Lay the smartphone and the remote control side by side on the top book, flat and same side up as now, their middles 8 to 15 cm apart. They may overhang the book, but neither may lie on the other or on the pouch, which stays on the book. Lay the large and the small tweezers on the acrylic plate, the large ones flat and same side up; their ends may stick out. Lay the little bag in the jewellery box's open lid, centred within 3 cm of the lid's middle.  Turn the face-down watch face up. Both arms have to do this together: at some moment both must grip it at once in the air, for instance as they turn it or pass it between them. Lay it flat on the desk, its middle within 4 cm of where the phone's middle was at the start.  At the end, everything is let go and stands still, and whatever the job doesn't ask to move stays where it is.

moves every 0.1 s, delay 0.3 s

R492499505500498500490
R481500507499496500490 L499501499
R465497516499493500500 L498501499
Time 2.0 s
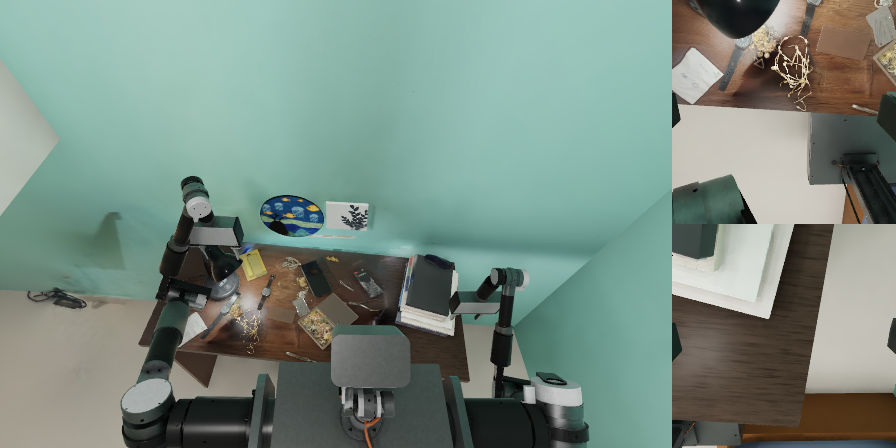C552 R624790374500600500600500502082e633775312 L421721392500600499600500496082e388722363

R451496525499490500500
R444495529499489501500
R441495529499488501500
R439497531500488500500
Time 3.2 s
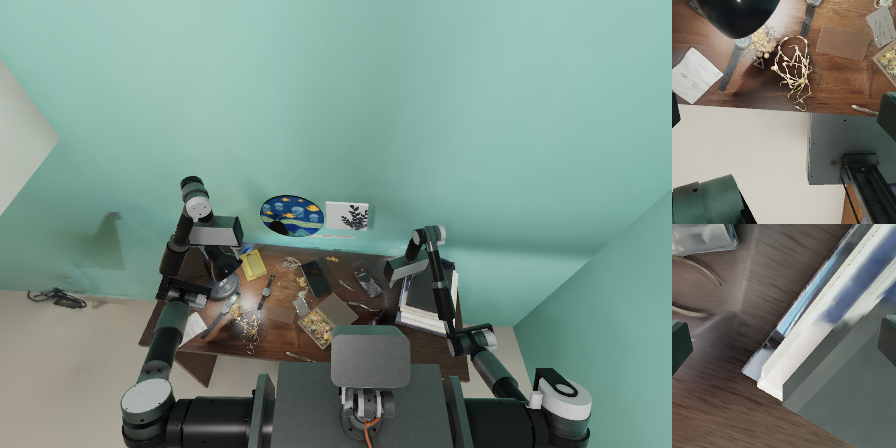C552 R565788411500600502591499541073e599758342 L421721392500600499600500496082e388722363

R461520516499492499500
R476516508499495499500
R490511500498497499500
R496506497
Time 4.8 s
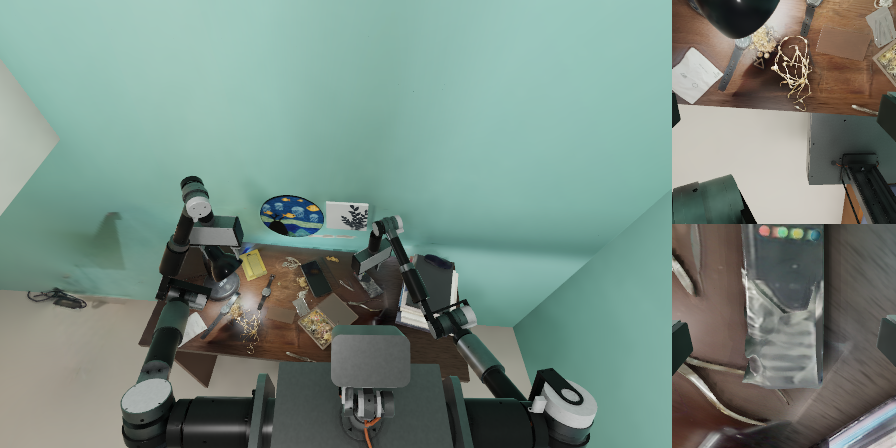C552 R542799423500600501583499556073e586747348 L421721392500600499600500496082e388722363

R503530496
R502530498
R501523499
R500517499
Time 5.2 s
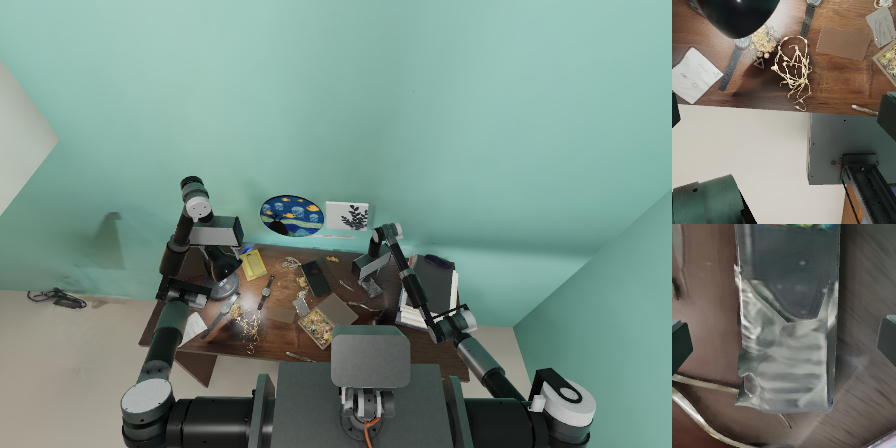C552 R543809422500600501582499557073e586750346 L421721392500600499600500496082e388722363

R500510499
R501505499e506501502
R501502500500500500460e506501502
R503500502501500500460
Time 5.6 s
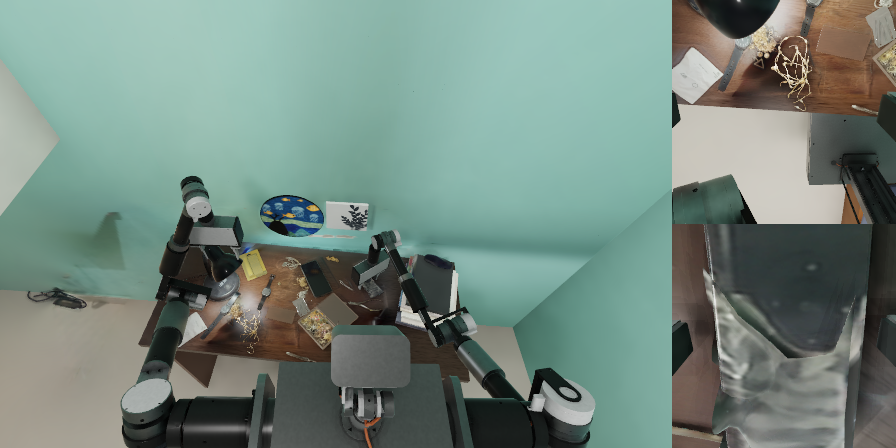C552 R543817422500600501582499557073e587752345 L421721392500600499600500496082e388722363

R500500501500500500477
R500500500500500500477
R500500500500500500477
hold
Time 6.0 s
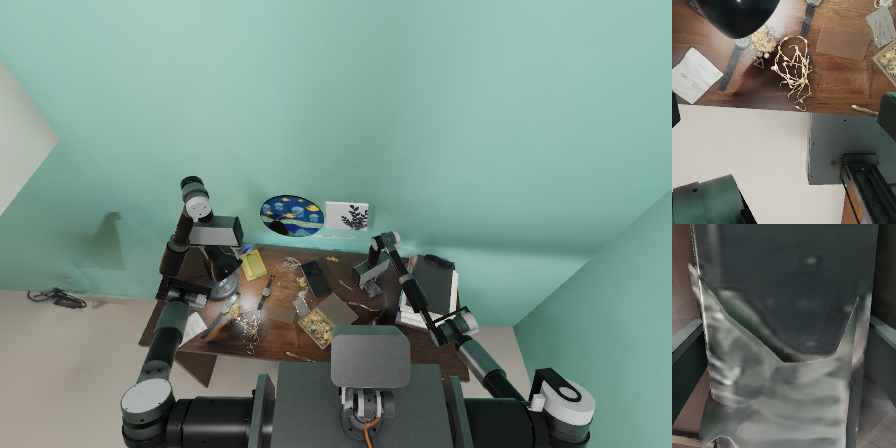C552 R544818422500600501582499557054e588752345 L421721392500600499600500496082e388722363

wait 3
R500497500
R500493500
R501483499500501500490
R503475500500502500490
R510464499501507500490
R517456497501512500490
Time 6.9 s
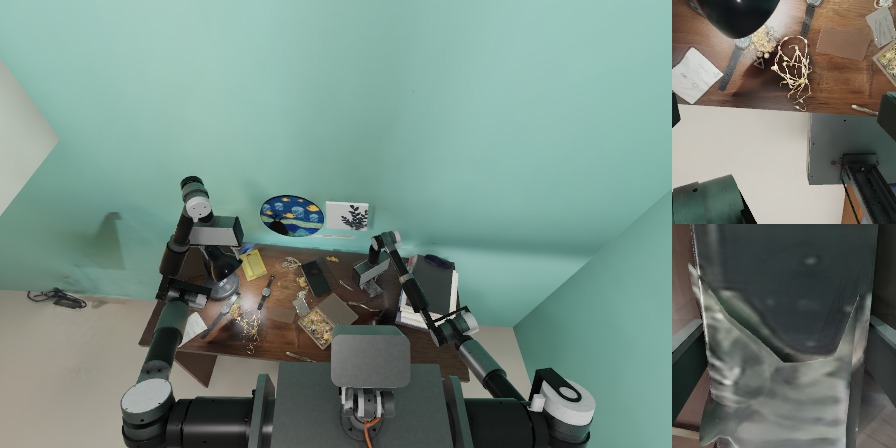C552 R544814421500600501582499557054e588752345 L421721392500600499600500496082e388722363

R528460495500515500490
R536465492500517500490
R546477491501518501490
R554489488500518501490
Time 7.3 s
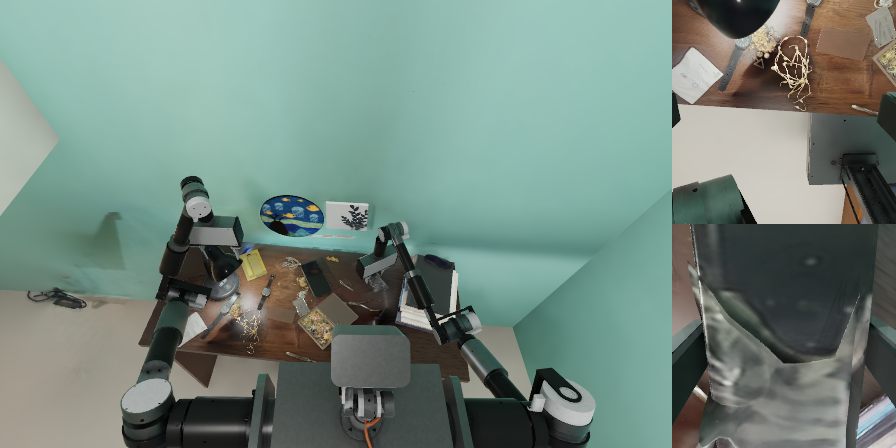C552 R551797419501600501590499543054e592753346 L421721392500600499600500496082e388722363

R560495486500519500490
R559496486500518500490
R561496486500518500490
R560496486500518500490
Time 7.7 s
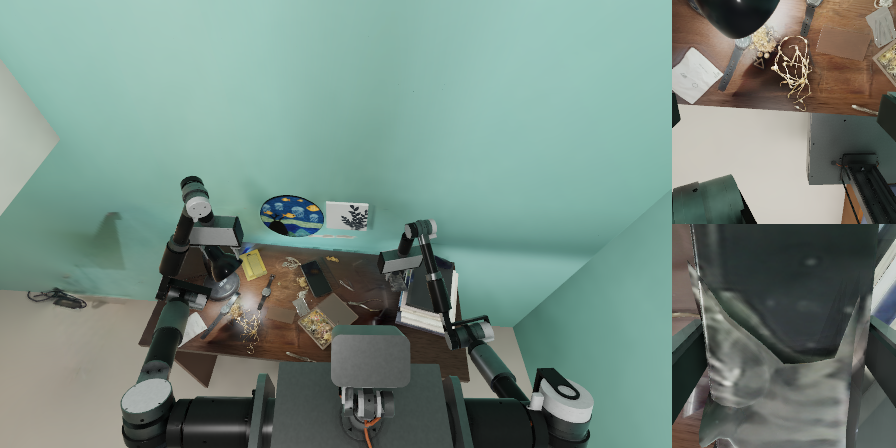C552 R573790414500600501599500516054e603758343 L421721392500600499600500496082e388722363

R559496486500518500490
R560496486500518499490
R547504489500514499490
R533512493500510500490
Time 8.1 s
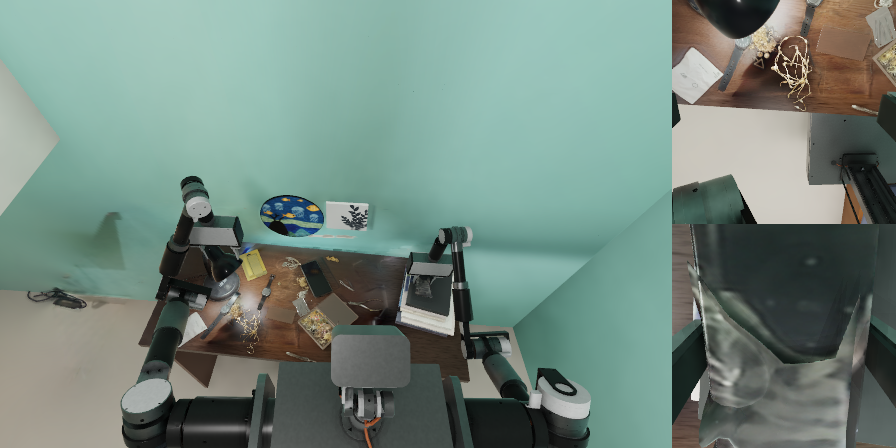C552 R598788407500600501599500489054e615763337 L421721392500600499600500496082e388722363

R518516495500506500490
R506517498
R501511499
R500505499
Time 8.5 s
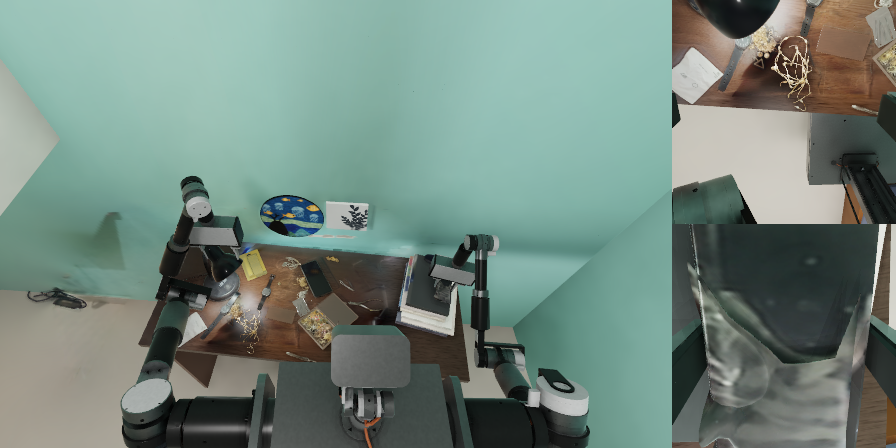C552 R614791404501600501596500472054e623766332 L421721392500600499600500496082e388722363

R500502500499500500514
R500501500500500500511
hold
hold
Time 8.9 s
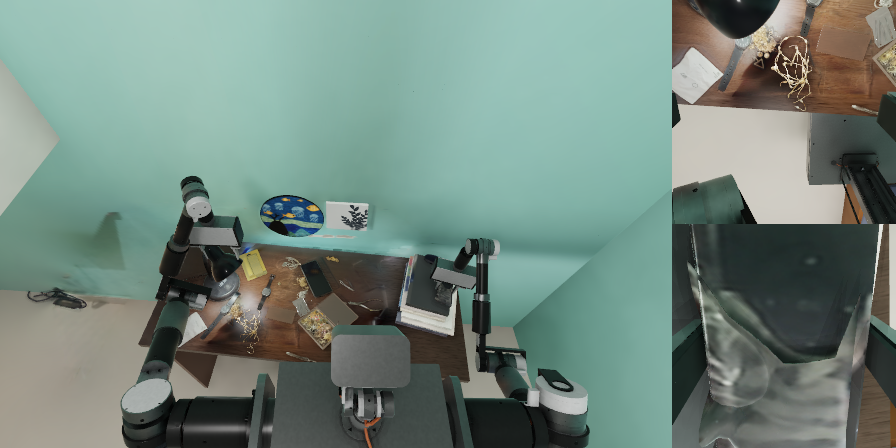C552 R614795403501600501596499472062e624768330 L421721392500600499600500496082e388722363

hold
hold
hold
hold
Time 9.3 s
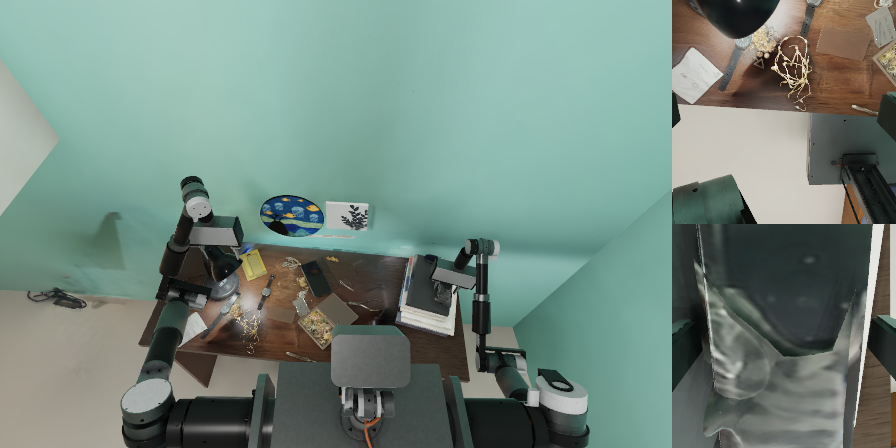C552 R614795403501600501596499472065e624768330 L421721392500600499600500496082e388722363

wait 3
R500495500
R500491500
R497482501
R495474501501498500500
R478476504504495500517
R463483507506493499517
R450491508507491499500
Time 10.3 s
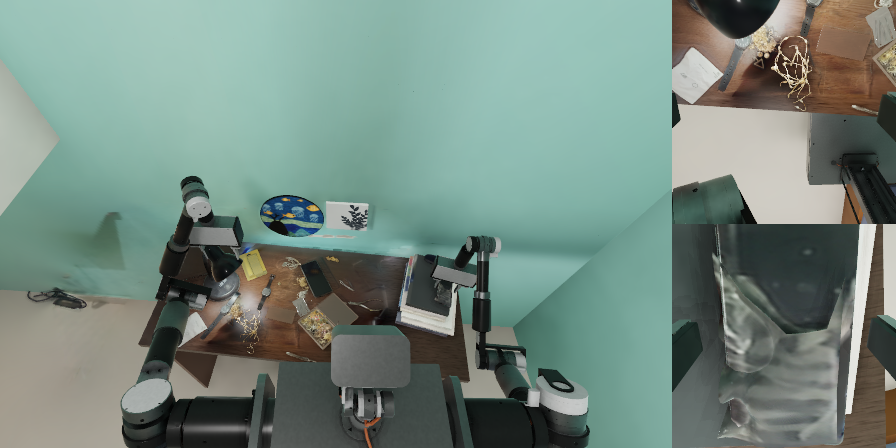C552 R613788403501600501596499473065e622766332 L421721392500600499600500496082e388722363

R441497509508490498500
R437499508508489498500
R437499508509489499500
R438500507509490499500
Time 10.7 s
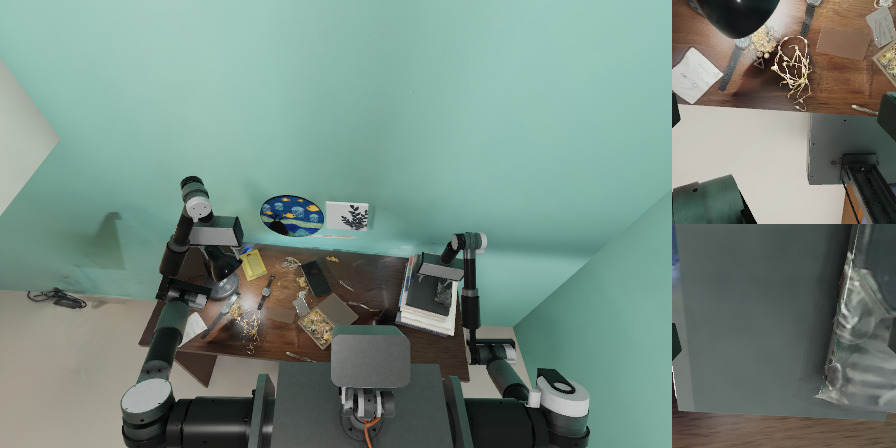C552 R593783407502599512599500485082e613765334 L421721392500600499600500496082e388722363

R438500507508490498500
R437500507508489498500
R437499508508489498500
R438499507508490498500
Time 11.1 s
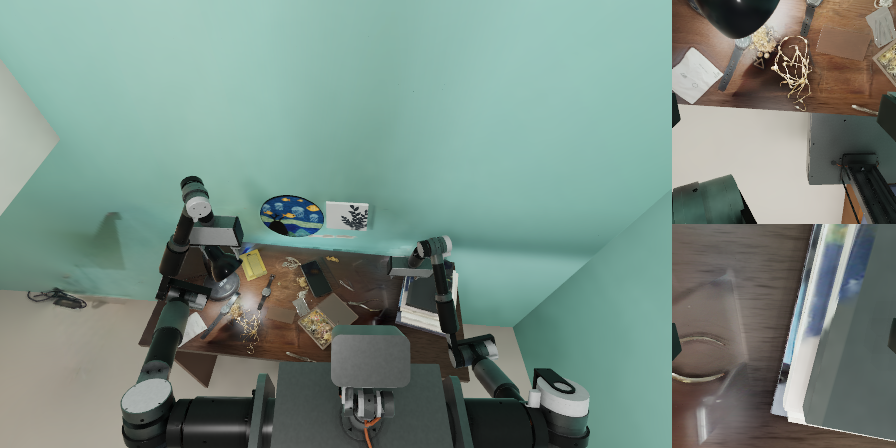C552 R570783411502597524600498499082e602765333 L421721392500600499600500496082e388722363

R437499507508489499500
R438499507508489499500e481490506
R439499507508490498500e483487509
R439500509509489497500
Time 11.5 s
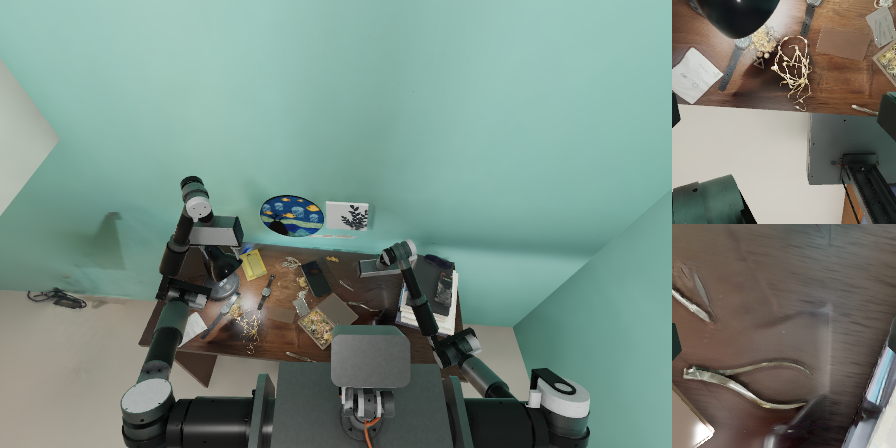C552 R540783415499593538599495516082e589763333 L421721392500600499600500496082e388722363

R439501508508490498500
R441508507508490499500
R443515506508489498500e485488506
R454521504507491498500e491490507
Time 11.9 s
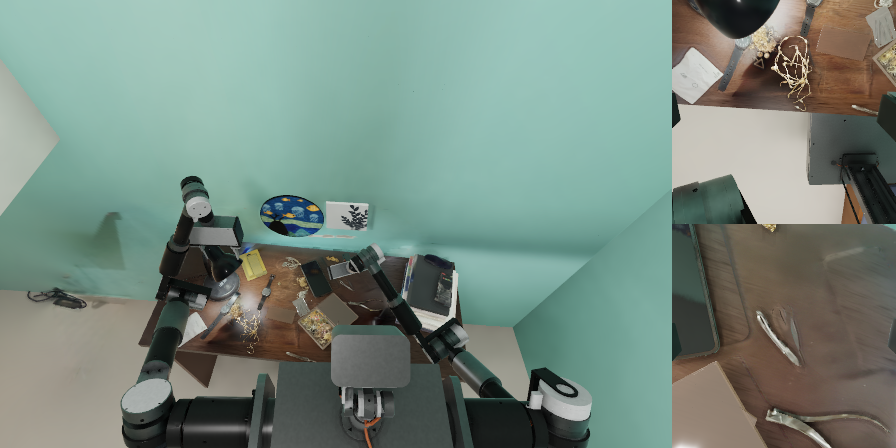C552 R513783420495587549595489530082e581758335 L421721392500600499600500496082e388722363

R466523505506493498500
R481518502503497499500
R493511500
R498505500e503498505
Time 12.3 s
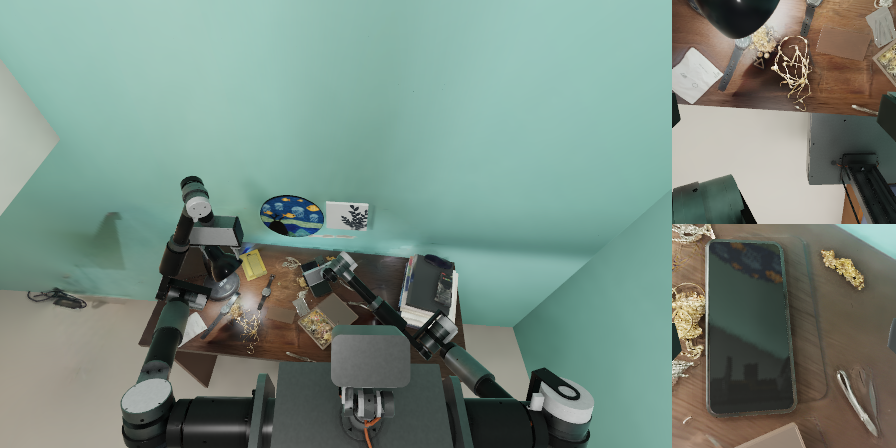C552 R493791423489582557590483541082e575754337 L421721392500600499600500496082e388722363

Re505498505
R501499502
hold
hold
